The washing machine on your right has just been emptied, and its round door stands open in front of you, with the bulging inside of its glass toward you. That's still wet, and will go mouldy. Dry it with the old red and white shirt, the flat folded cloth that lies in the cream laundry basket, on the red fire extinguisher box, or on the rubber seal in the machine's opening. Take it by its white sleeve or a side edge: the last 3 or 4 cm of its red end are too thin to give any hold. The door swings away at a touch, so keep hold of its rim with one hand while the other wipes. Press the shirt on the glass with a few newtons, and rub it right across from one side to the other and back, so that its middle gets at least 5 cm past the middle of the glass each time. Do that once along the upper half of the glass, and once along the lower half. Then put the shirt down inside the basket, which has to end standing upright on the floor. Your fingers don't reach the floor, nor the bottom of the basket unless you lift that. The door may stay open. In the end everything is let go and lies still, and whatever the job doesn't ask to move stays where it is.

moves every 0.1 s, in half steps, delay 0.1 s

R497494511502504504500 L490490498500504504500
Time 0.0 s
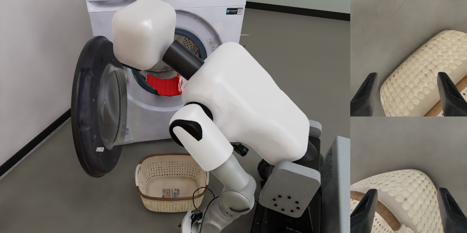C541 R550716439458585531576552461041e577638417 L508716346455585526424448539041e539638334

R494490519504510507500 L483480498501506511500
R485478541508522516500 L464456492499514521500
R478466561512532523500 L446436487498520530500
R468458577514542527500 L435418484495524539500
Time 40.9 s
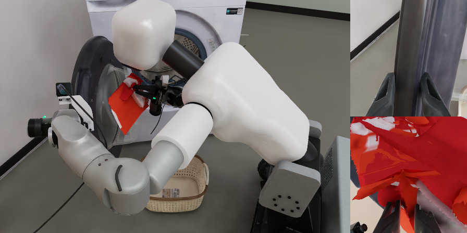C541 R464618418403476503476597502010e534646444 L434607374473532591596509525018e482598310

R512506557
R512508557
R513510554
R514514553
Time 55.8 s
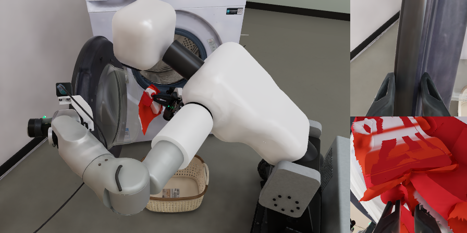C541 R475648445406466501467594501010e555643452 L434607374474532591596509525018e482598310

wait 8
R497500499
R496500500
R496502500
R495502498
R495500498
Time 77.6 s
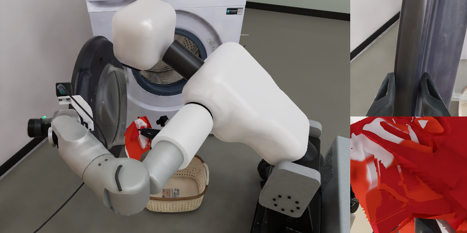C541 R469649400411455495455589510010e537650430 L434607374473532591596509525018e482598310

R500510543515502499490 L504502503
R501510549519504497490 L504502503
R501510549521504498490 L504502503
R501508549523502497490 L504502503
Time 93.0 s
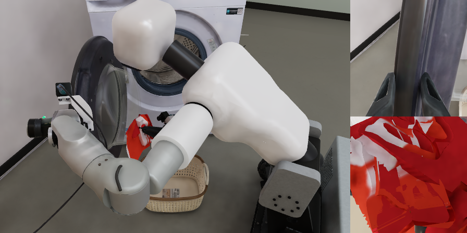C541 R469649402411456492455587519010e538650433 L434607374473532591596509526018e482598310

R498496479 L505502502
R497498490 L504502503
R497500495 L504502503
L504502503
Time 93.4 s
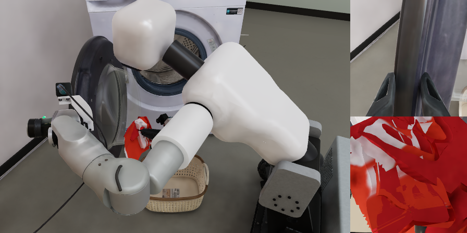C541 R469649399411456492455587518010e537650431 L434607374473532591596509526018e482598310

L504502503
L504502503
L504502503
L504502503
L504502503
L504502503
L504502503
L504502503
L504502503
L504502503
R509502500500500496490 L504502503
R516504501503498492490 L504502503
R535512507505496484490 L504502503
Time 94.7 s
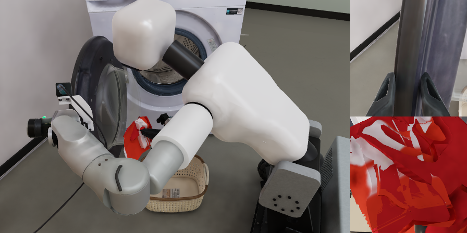C541 R469649399410457491456588518010e538650432 L434607374473532591596509525018e482598310

R549516508507496478490 L504502503
R554524508510496472490 L504502503497502499514
R551530512511494469490 L504502503497502499510
R548536514513492464490 L500498500500500500518
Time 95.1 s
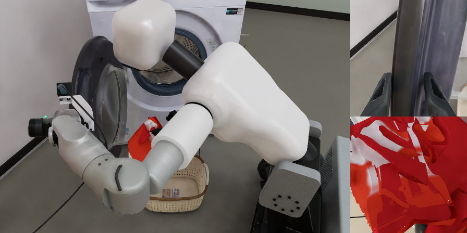C541 R479652401405473486471593523010e548649438 L435608374474533591597509524026e482598310

R546540514515492459490 L500498500500500500513
R544542515515490459490 L499498498500500500507
R544542515515490459490 L498498496
R545542517516492458490 L499490485
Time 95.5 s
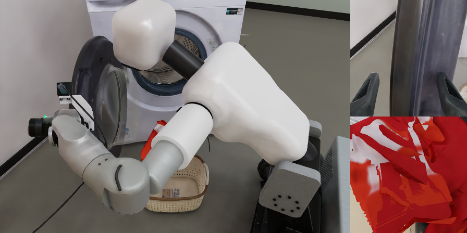C541 R488660404403504478497595532010e556646446 L435607374475533591597509524041e482598310

R545542517515492456490 L500484478
R542540516515492459490 L498474465
R541538517514492461490 L498468456
R534532514512492467490 L498468456
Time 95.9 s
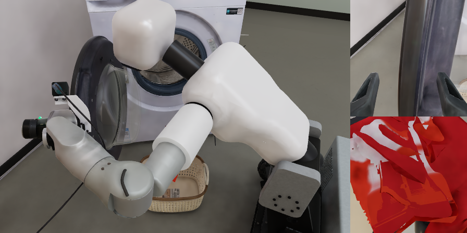C541 R497669407411537474523587543010e561642451 L435604369475534591597508523041e483599309

R529526512510494472490 L497470459
R520518508506498481490 L498478470
R512510505503498489490 L499484480
R506506503 L499492489
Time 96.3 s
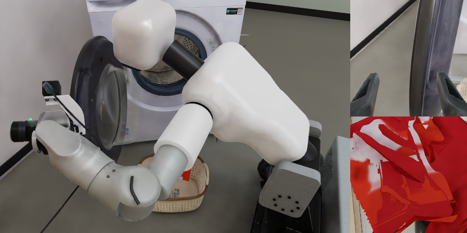C541 R503674409419553474536579549010e562640454 L435599362474534590597508525041e485600308

R502502504 L497494495
hold
L498496496
L499500498
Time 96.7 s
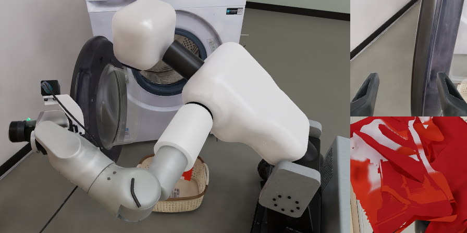C541 R503674409420554473536579550010e562640454 L434598361473534590596509525041e486601308

L499500498
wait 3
R498504496502494499490 L502512495498496496500
R495506494505486497490 L503526489499492494500
R488510490509472495490 L509558475495482487500
R483514489510464493490 L515584463493474479500
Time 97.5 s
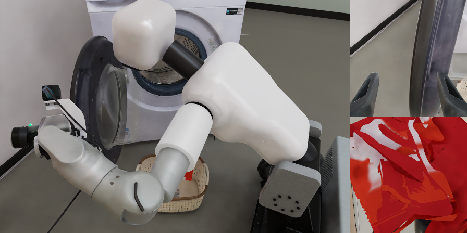C541 R502675408424557468534577555010e560640455 L435602359470536588595506530041e488604307

R479514490512462494490 L523604458494474476500
R480512488512460494490 L529614456493476474500
R480512488512460494490 L535618464494476471500
R480512488512460496490 L538620473494476471500
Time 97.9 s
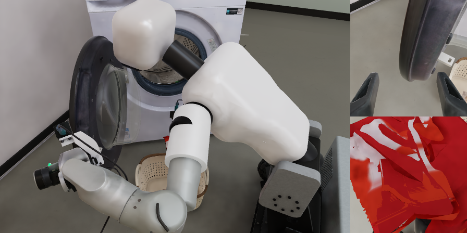C541 R499678406440565453521570569010e551640459 L440624351461546580588491548041e499612304

R480512488512460496490 L543620487493476470500
R479512486511462494490 L546620497493476470500
R480516488511464494490 L550618505493478470500
R485520488511464494490 L552614513493478470500
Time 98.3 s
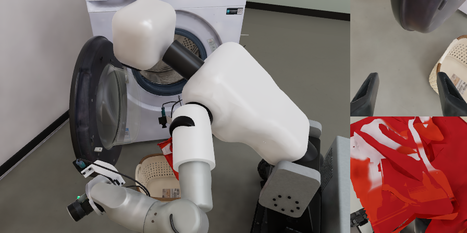C541 R496682403459572443503563578010e540639460 L449651348459559569574476563041e507618304

R490528489509468495490 L555608523493476470500
R493536490507470496490 L558604529491476471500
R498546492507474496490 L561600536490476472500
R501550493506478499490 L562596542490476472500
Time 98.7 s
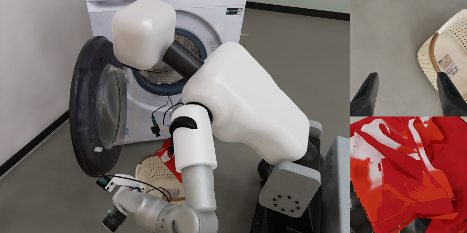C541 R494689401476577441487558580010e532639457 L462675353463574557553466578041e511625308

R505552493505482497490 L568590548489476470500
R503552494505486497490 L570586552486474469500
R504550495502490499490 L575580558484474470500
R504548495500494500490 L578574563484474470500
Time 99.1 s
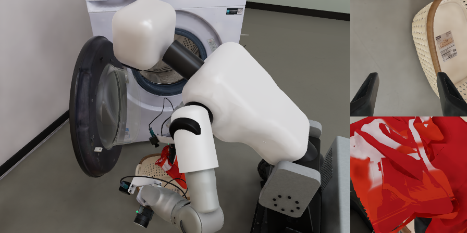C541 R495700401485579441478555580010e528641451 L477695362473587541529467590041e516637317

R504546495 L576562564484476470500
R503542494 L573552561483478473500
R504530495 L561538552486484478500e532526571
R503518496 L550526544488488481500e531516565
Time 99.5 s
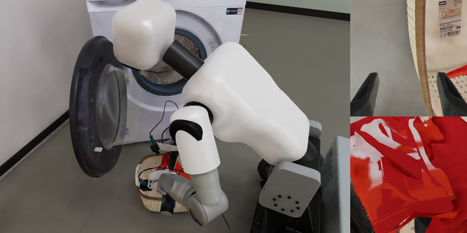C541 R495709400485579441477555580010e527644444 L493708374487596525507476597041e522645331

R501508497 L533516528492490489500
R501502497 L519508519496494493500
L506504508
hold
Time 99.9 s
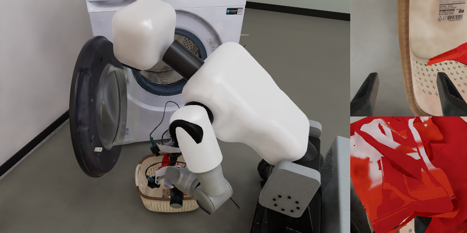C541 R495711400486580441477555580010e527645442 L500712379494598519499481598041e526647340

Le508500507
Le508498507
hold
hold
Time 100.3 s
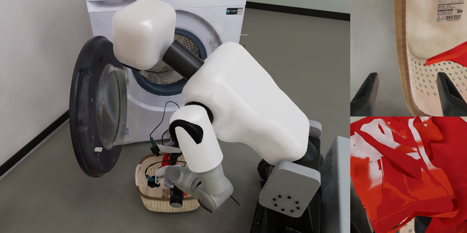C541 R495711400486579441477555580010e526645442 L500712379494598519499481598041e526647341

hold
hold
hold
hold
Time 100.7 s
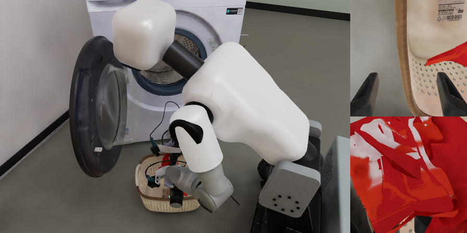C541 R495711400486579441477555580010e526645442 L500712379494598519499481598041e526647341

hold
hold
L501510502
L499520503
L493538508
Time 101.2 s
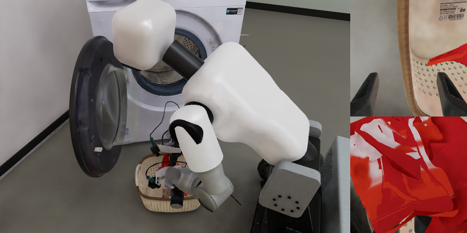C541 R495711400486579441477555580010e526645442 L500713379494598518499481598041e526648342

L492554511
L491550514
L491544514
L490538512
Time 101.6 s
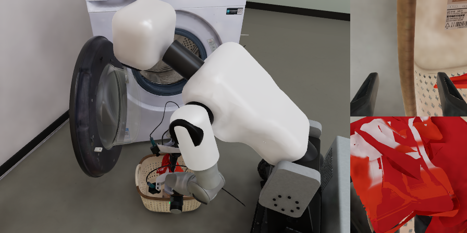C541 R495711400486579441477555580010e526645442 L500724380494598518499482598041e521650349

L490530512
L492518511501500502460
L493508508501500502460
L496504505501500502475
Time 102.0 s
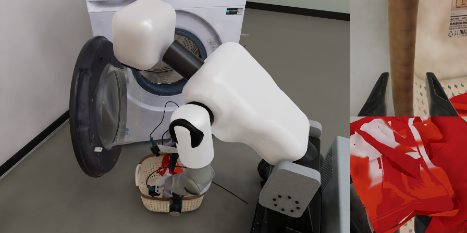C541 R495711400486579441477555580010e526645442 L499730382494598518499482598016e516651355

L495500503501500502494
L496498502500500500494
L496500502500500500494
hold
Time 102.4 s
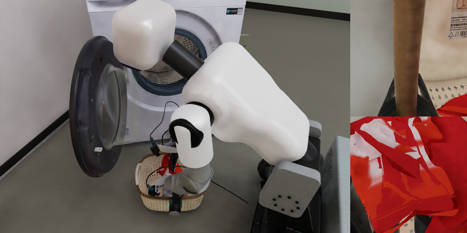C541 R495711400486579441477555580010e526645442 L499730382494598519499481598007e515651356

hold
hold
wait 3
L497490499
L497480499
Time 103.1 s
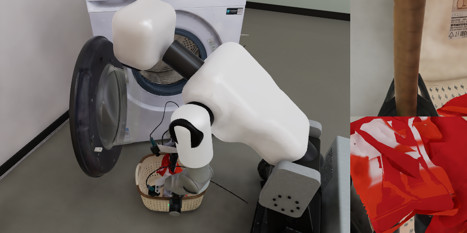C541 R495711400486579441477555580010e526645442 L499729382494598519499481598007e515651355

L501470497
L502460499
L504458498
L504458498
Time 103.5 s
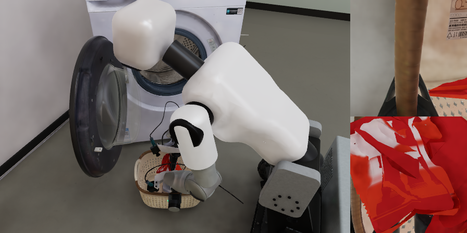C541 R495711400486579441477555580010e526645442 L498721382494598519499481598007e521650349

L502458499
L502456499
L501456497
L502458499
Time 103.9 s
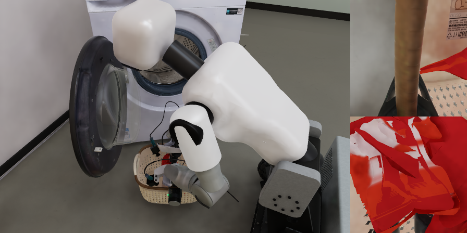C541 R495711400486579441477555580010e526645442 L498713382494598519499481598007e525648344

L502458499
L500458500
L500472500e521492501
L503482501e523494510
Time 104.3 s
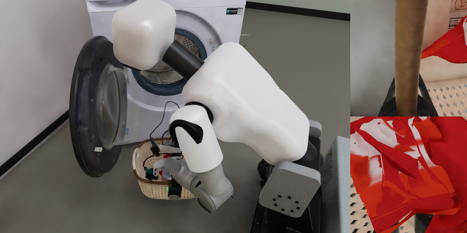C541 R495711400486579441477555580010e526645442 L498704382494598518500482598007e527647340

L504490503
hold
hold
hold
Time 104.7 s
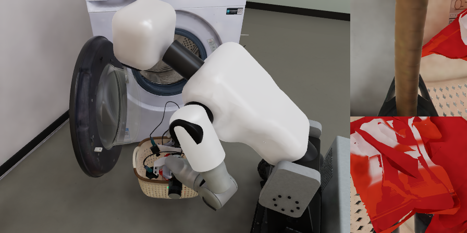C541 R495711400486579441477555580010e526645442 L499703382494598518500482598007e529646341

R502506504
R503512505
R505512504502500499532
R504508503500500500532 Le518496518
R501504502500500500522 Le518496518
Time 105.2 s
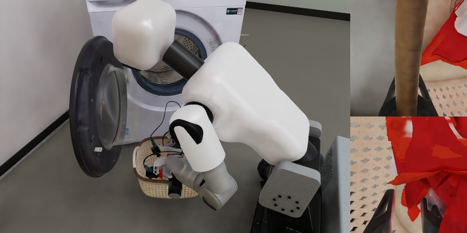C541 R496713401486580441477555580027e526645441 L498703382493598518500481598007e529646341

R500502500500500500505 L504500503
hold
hold
R501496502
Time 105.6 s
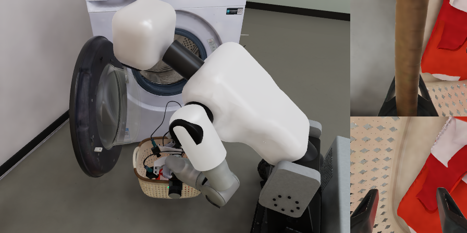C541 R496713401486579441477555580040e527645441 L499703382494598519499481598007e531646343

R502490504
R503482510 L502512499
R504474512 L502522499
R506462515 L498536501
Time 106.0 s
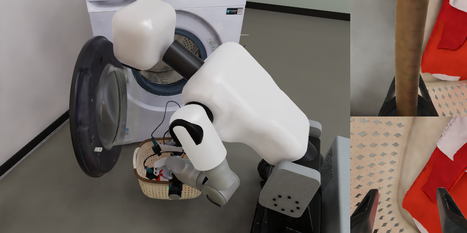C541 R497710401486579441476556580040e528644445 L499704382494598518500481598007e531646344

R507454519 L496550502
R508450523 L498554501
R510448524 L497554504
R518446534 L497554504
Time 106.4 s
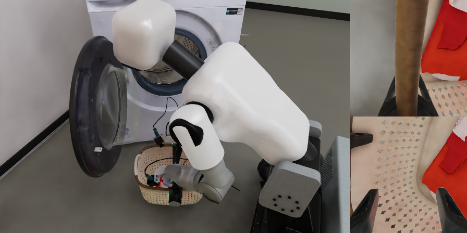C541 R500700404486579441476556580040e531640455 L499715381494598518500482598007e528648348

R522444543 L497552504
R527446547 L497544504
R527448547 L496536505
R523456540 L496524505e463506510
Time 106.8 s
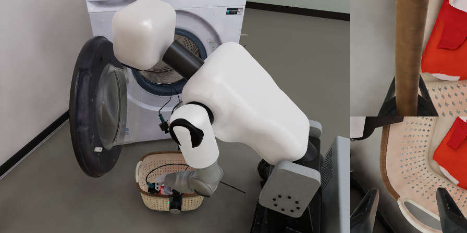C541 R505689412486579440476556579040e537633465 L499726381494598518500482598007e521650353

R518464534 L497514506e471504504
R510478524 L495512498
R506486515 L496510500
R501492506 L498506501
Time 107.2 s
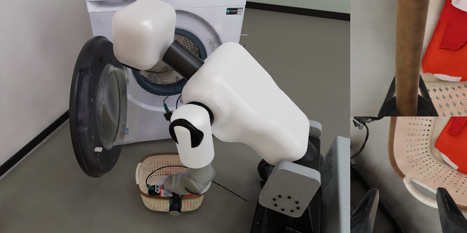C541 R509683418486579441477555580040e542627471 L499729382494598519499481598007e516651355

R497498504
hold
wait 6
L499500503500500500535
L499500503500500500535
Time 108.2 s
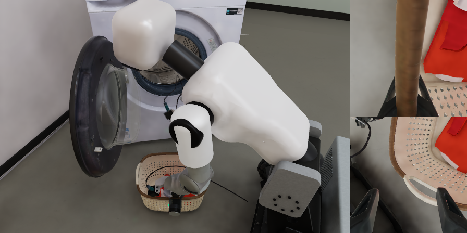C541 R509682418486579441477555580040e542627471 L499730382494598519500481598012e515651356

L500500500500500500525
L500500500500500500506
hold
hold
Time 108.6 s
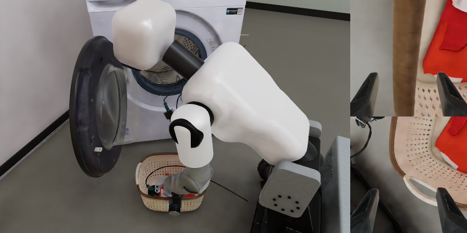C541 R509682418486579441477555580040e542627471 L498730382494598519500481598041e516651355

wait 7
L502478495
L504458491
L510450481
L509446482
L508446480
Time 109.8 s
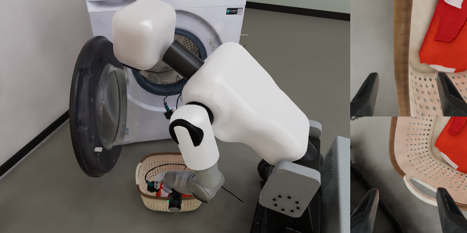C541 R509682418486579441477555580040e542626471 L499720381494598519499481598041e523649348

L509444477
L508446469
L506448459
L505456461
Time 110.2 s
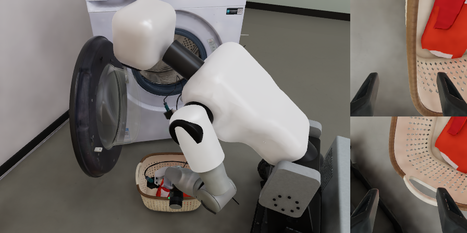C541 R509682418486579441477555580040e542626471 L499708376494598519499481598041e528646338

L504464464
L503478476e529484496
L503488485e531490511
L505494497
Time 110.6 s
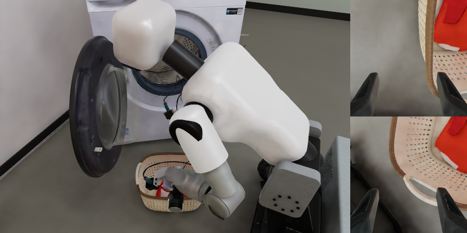C541 R509682418486579441477555580040e542626471 L500702370493598518500482598041e532642333

hold
hold
hold
hold
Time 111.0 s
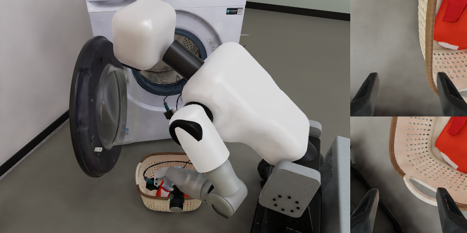C541 R509682418486579441477555580040e542626471 L500702370494598519500481598041e534642334

hold
hold
hold
hold
